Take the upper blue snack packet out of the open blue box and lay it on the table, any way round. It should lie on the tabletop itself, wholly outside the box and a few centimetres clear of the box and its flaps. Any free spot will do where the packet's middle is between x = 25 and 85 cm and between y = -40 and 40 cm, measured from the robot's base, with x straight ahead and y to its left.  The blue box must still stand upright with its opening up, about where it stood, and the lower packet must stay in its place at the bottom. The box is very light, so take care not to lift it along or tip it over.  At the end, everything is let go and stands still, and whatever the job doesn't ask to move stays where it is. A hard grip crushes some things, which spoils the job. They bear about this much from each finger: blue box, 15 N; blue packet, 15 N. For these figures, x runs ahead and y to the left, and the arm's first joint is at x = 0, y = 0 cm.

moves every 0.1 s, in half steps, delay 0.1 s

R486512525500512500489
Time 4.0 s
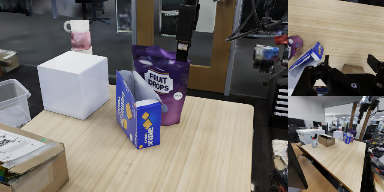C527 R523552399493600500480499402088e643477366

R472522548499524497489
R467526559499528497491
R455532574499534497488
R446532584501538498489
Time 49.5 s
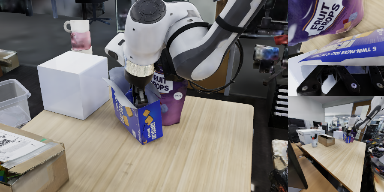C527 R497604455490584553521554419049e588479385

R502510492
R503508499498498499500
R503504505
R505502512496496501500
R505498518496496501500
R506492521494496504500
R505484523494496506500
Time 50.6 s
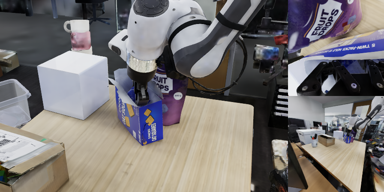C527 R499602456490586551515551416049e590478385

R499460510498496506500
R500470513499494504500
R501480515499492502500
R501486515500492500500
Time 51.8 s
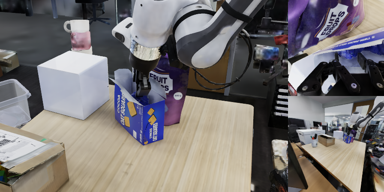C527 R499597458487586549515550415049e594476384

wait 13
R496502505
R496500511
R495498515
R494496519
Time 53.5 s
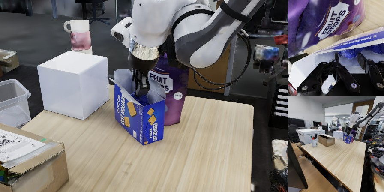C527 R499596458487586549515550415049e594477385

R495496515
R495496515
R495496517
R495496515
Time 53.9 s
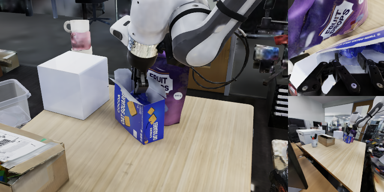C527 R498596460487586549515550415049e593477385

R495496517
R496496518
R497498516
R498500512
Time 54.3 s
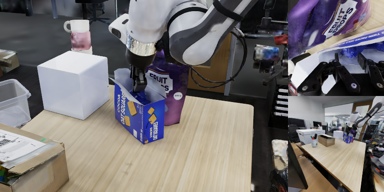C527 R497595462487586549515550415049e592477385

R501500509
R502500507
R503500505
R503500505
R503500505
R503500503
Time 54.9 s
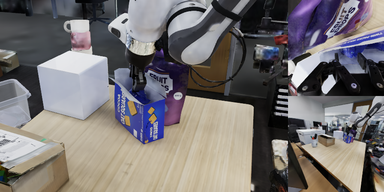C527 R497595463487586549515551415049e591477385

hold
hold
R499502496
R499502496
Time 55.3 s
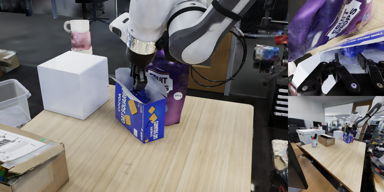C527 R497595464487586549515551415049e592477386

hold
hold
hold
hold
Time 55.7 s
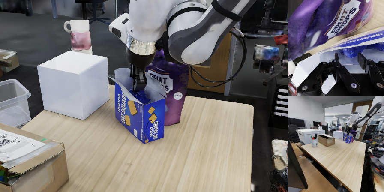C527 R497595463486586549515550415049e591477386

R499496504
R495492509
R493490515
R490488518
R491490516
R489490515
R489492515
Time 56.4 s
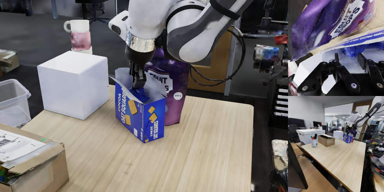C527 R496594465486586549515550415049e591478386

R489494513
R493496510
R494498506
R496498505
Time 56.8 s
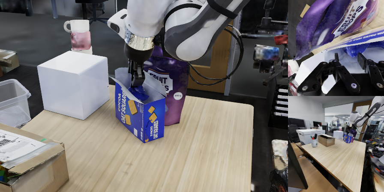C527 R495593466486586549515550415049e591478386

R497498503
R497498503
R497498503
hold
hold
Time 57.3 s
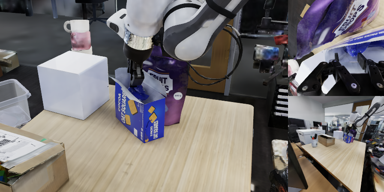C527 R495593467486586549515550415049e590478386

hold
hold
hold
hold
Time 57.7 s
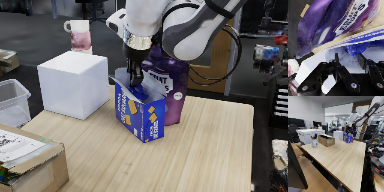C527 R494593467486586549515551415049e590478386

R506504496501496498505
R507506492501492498505
R509510486503488499500
R509512484503486499500
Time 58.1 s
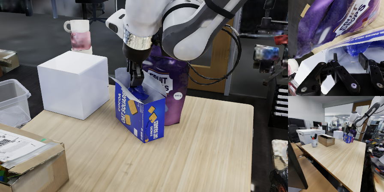C527 R495593467486586549517551415054e590478386

R510516482503484499508
R510516482500482500508
R510516482500482500506
R511516485500482500500
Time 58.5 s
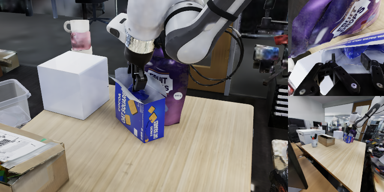C527 R496596466486586549523550417062e590478387

R511516485500482500500
R511516487500482500506
R511518487500482500506
R510518488500482500505
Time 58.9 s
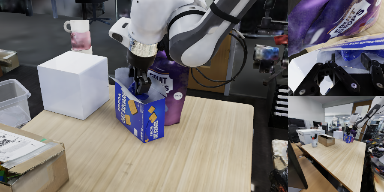C527 R497598464486587547530550418066e590478387

R510520488500482500500
R507516490499484502500
R504516493499488504500
R501516496499490504500
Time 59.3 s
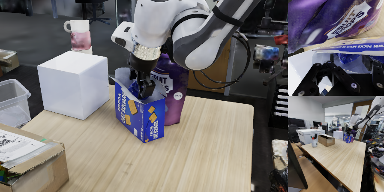C527 R498600464485587546536549420068e590478387

R500518500499490504500
R499516497501492504500
R498516499501492504500
R497516501501492504500
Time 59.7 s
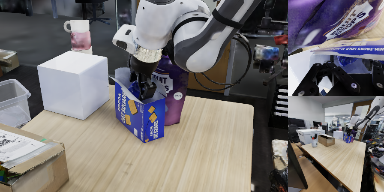C527 R499602464484588546538548421068e589479388

R494518504500494506500
R494514504500494506500
R494514506500494506500
R493514508501494504500
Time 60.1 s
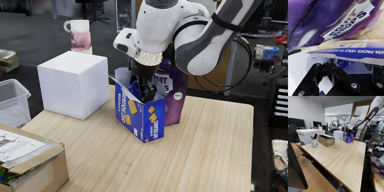C527 R499604465483588545539548421068e587480389

R493514510501492504500
R493512508501492504500
R492508506501494504500
R493504502501496504500
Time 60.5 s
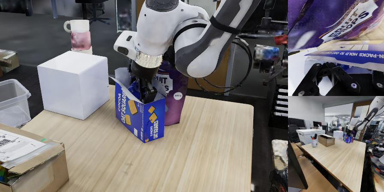C527 R499607466483588545540547422068e586480390

R492500499502496507500
R494498500502496507500
R494498500500496506500
hold
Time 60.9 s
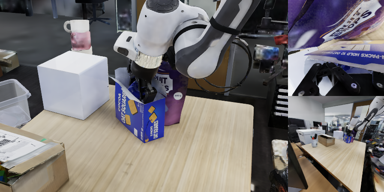C527 R498607466482588545541548422068e585481390

R499502496
R501502496
R504502495
R504500495
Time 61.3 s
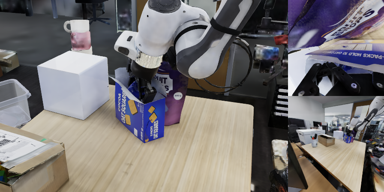C527 R497607466480587545541549423068e585481390

R504500495
R501498496
hold
hold
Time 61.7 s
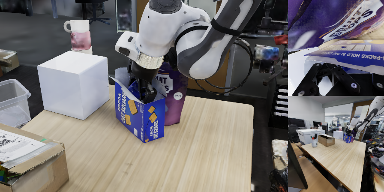C527 R498607466480587544540549422068e585481390

hold
hold
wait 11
R502500501501500498493
R502500501501500498493
